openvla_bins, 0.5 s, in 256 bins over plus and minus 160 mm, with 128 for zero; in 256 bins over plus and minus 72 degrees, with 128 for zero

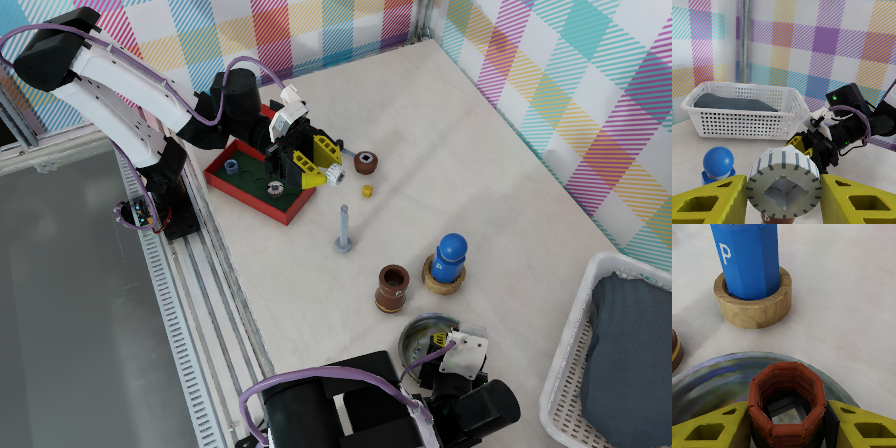R 196 196 840, 23 -51 83, 97 21 -14, 33. L -12 -82 791, 79 48 -38, -61 59 -53, 33. Camera 865, 0 -56 -83

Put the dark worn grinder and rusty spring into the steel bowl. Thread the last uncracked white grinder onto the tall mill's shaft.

128 128 128 128 128 128 75 128 129 129 128 127 129 75
